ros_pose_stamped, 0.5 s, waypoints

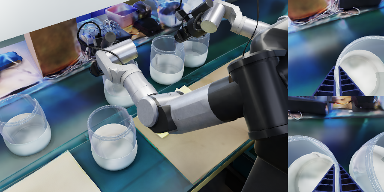R 636 -202 150, 74 1 -68, 1 -100 0, 9. L 650 196 149, 71 -19 -68, -26 -97 0, 8. Camera -168 632 835, 58 -46 -67, -62 -78 0
right_pose: {position: {x: 0.6364, y: -0.2017, z: 0.1504}, orientation: {x: -0.915, y: -0.002, z: -0.403, w: 0.003}}
right_gripper: {position: 0.0086}
left_pose: {position: {x: 0.6504, y: 0.1960, z: 0.1489}, orientation: {x: 0.908, y: -0.121, z: 0.397, w: 0.052}}
left_gripper: {position: 0.0080}

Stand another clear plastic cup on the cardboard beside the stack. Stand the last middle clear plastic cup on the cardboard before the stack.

right_pose: {position: {x: 0.6359, y: -0.2022, z: 0.1963}, orientation: {x: -0.915, y: -0.002, z: -0.403, w: 0.003}}
right_gripper: {position: 0.0000}
left_pose: {position: {x: 0.6503, y: 0.1951, z: 0.1948}, orientation: {x: 0.908, y: -0.121, z: 0.398, w: 0.052}}
left_gripper: {position: 0.0000}
